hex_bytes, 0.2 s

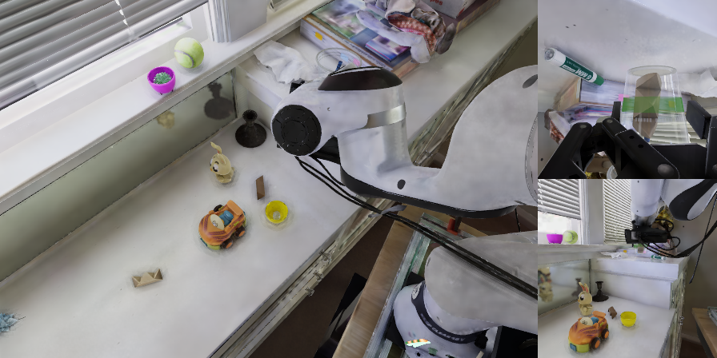R 142 538 552, 31 54 78, -94 4 34, 70. Camera 828, 1 86 52, 100 -1 0

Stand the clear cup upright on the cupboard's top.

86580883384D74C83233D
